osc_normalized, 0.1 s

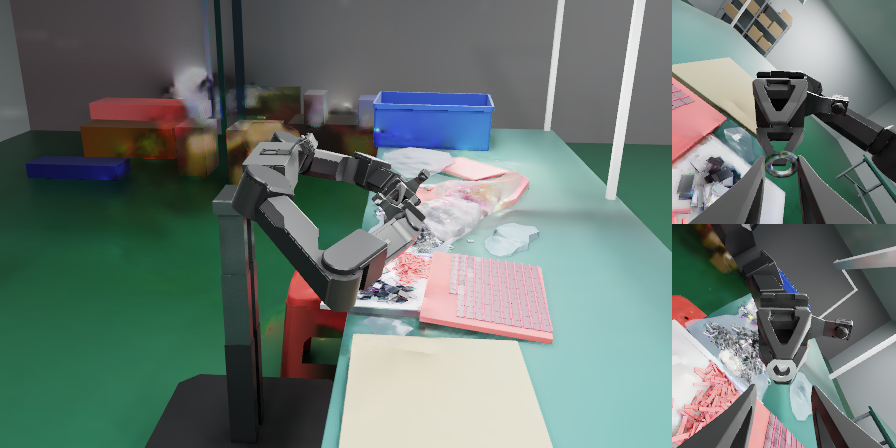R 473 -34 226, 1 100 0, 68 -1 73, 42. L 470 8 227, 1 -100 0, -73 0 69, 25. Base. Camera 418 -1745 811, -7 94 -34, 100 8 0

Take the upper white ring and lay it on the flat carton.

[0.010, 0.007, -0.002, -0.005, -0.002, -0.013, 0.17, 0.000, 0.000, 0.000, 0.000, 0.000, 0.000, 0.60, 0.000, 0.000, 0.000]
